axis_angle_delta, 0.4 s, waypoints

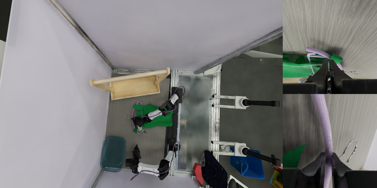R 476 9 25, 70 33 -63, 64 9 76, 10. L 404 284 93, -2 -23 -97, 99 15 -5, 0. Camera 388 -219 1258, 0 -6 -100, -100 -7 0

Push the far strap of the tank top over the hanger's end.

right position: 0.2 0.0 0.3; rotation: -0.45 -0.47 0.76 1.1; gripper: 0.0
left position: -0.2 0.2 1.8; rotation: -0.20 -0.92 -0.34 2.4
